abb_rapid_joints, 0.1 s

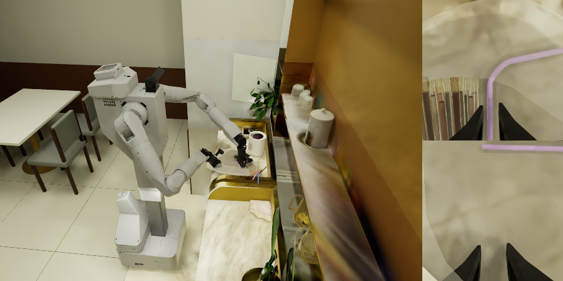R joints -38 -26 80 97 -71 -32 -39, 501 123 16, 52 40 -76, 61 -79 0, 25. L joints 69 32 -97 -71 58 53 18, 677 101 33, 13 -18 -97, -81 -59 0, 15. Torso joints -135. Base. Camera 608 -1499 1355, -9 82 -56, 99 10 0
T_ROB_R: MoveAbsJ [-38.2,-26.3,80.3,97.3,-71.3,-32.2,-39.4], vmax, fine, tool0;
T_ROB_R: g_MoveTo 24.7;
T_ROB_L: MoveAbsJ [69.2,32.3,-97.1,-71.1,58.4,52.7,18.2], vmax, fine, tool0;
T_ROB_L: g_MoveTo 15.1;
Set_torso [-135.0];
Set_base [0.0,0.0,0.0];

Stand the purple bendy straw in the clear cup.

T_ROB_L: MoveAbsJ [68.8,32.0,-97.1,-70.6,58.4,52.4,18.2], vmax, fine, tool0;
T_ROB_L: g_MoveTo 16.1;
